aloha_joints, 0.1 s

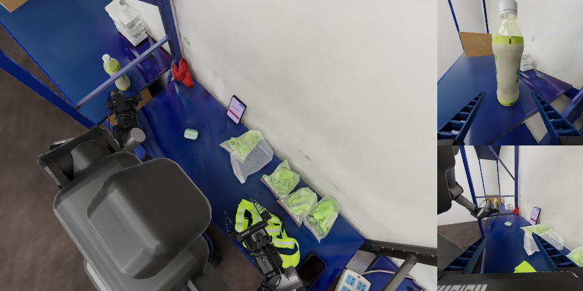R joints -31 -74 88 -93 157 62 103, 229 -119 168, 21 98 -3, 98 -21 0, 100. L joints 19 32 -16 -78 107 -69 135, 184 619 64, 41 91 -7, 91 -41 0, 99. Camera 144 -105 1104, 18 21 -96, 76 -65 0
[0.330, 0.550, -0.278, -1.362, 1.872, -1.213, 2.354, 0.98, -0.545, -1.295, 1.537, -1.621, 2.748, 1.082, 1.798, 0.99]

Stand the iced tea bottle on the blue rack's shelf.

[0.391, 0.533, -0.339, -1.451, 1.866, -1.286, 2.370, 0.99, -0.545, -1.295, 1.537, -1.621, 2.748, 1.082, 1.798, 0.99]
